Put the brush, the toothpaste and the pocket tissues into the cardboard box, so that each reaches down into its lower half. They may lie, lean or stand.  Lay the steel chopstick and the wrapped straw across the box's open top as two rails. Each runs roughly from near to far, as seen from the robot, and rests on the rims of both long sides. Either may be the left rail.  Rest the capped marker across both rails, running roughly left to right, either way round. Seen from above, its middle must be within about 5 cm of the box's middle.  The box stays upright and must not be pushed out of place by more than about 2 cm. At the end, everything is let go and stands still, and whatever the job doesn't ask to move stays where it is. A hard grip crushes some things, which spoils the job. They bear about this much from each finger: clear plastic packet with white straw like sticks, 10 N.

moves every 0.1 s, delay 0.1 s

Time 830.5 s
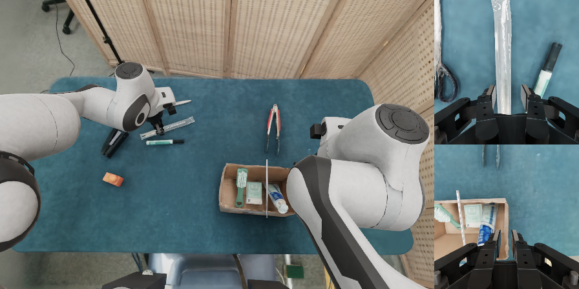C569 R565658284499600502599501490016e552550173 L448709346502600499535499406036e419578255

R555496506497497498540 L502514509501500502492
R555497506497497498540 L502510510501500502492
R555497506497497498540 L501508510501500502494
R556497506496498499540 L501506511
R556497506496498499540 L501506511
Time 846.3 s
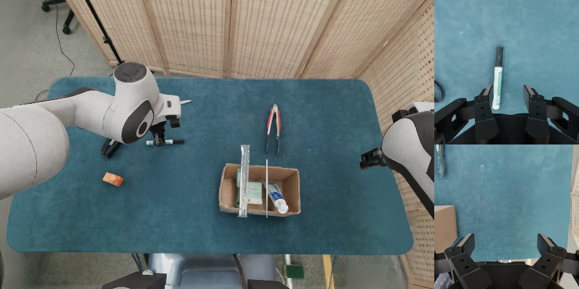C569 R609653289500600499600499492085e559549189 L455691329499600498512499401042e425562237

L491506515502507499500
L491505514501506499500
L491505514501506499500
L490505515501507499500
L491505514501506499500
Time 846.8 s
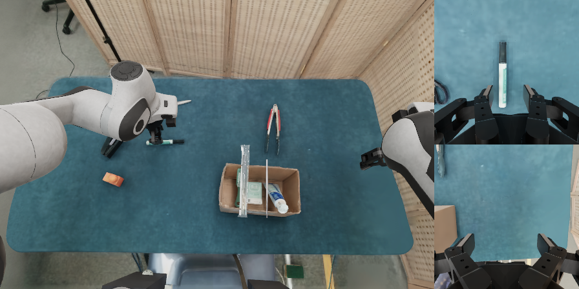C569 R609653289500600499600499492085e559549189 L452692332499600499506499400042e424563239

L493504513501505499500e499505507
L495503511501503499500e500504506
L497502510502502499500
L500501508
L502501508
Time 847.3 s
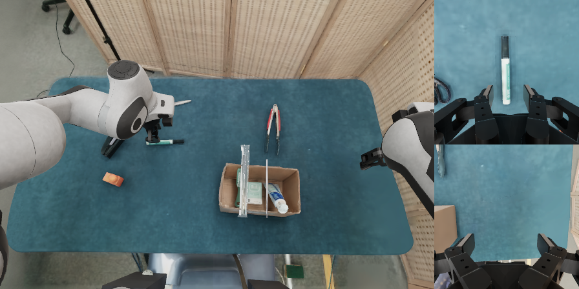C569 R609653289500600499600499492085e559549189 L450693333499600499502499400042e423564240

L501501506
L501501505
L501501503
hold
hold
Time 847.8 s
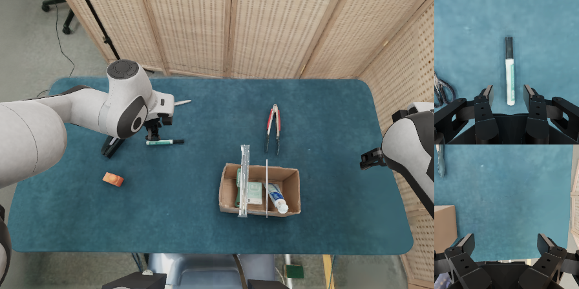C569 R609653289500600499600499492085e559549189 L450694335500600500501500400042e423565241

hold
hold
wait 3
L498504498
L498510498
L496521496500499500500
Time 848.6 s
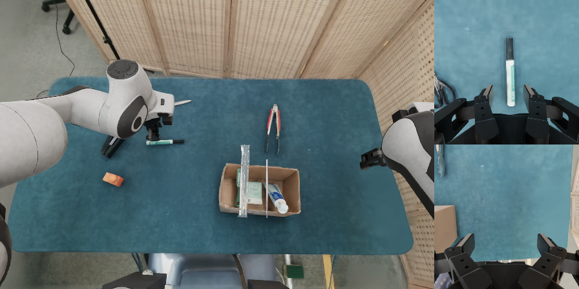C569 R609653289500600499600499492085e559549189 L450694335500600500502500400042e423565242

L495532495500498500500
L496528494
L496529494
L497526495
L497519496
